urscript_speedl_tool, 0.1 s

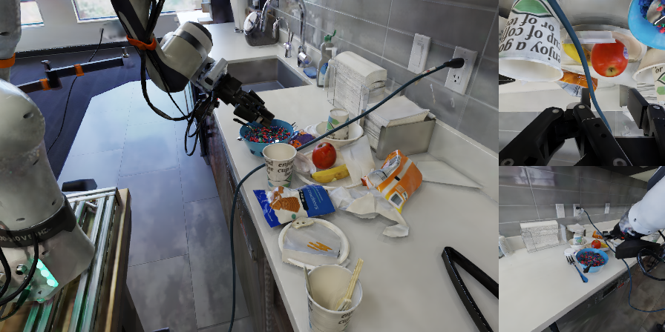R 32 405 848, 78 58 -24, 26 4 96, 42. Camera 560, -3 55 84, 100 5 0

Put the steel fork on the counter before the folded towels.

speedl(in_tool([0.317, 0.323, -0.254, -0.85, 0.20, -0.57]), a=5)
rq_move(135)
